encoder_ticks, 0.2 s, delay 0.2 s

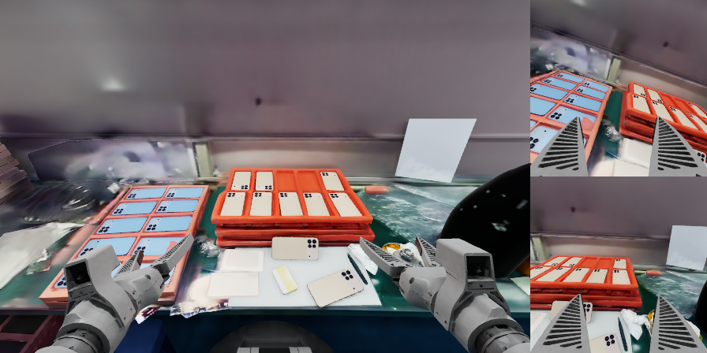R joints -143 4 9 -168 4 -25 7, 218 -267 274, 94 -2 -35, -1 -100 3, 119. L joints 140 -18 -10 -167 -16 31 -12, 218 264 260, 93 1 -36, 12 -95 30, 119. Base. Camera -117 26 676, 84 0 -54, 0 -100 0
422,2098,2155,142,2092,1766,2124,119,3640,1847,1937,152,1866,2397,1917,119,0,0,2048

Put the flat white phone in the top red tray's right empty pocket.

422,2098,2155,142,2092,1766,2124,119,3640,1847,1937,152,1866,2397,1917,119,18,6,2048
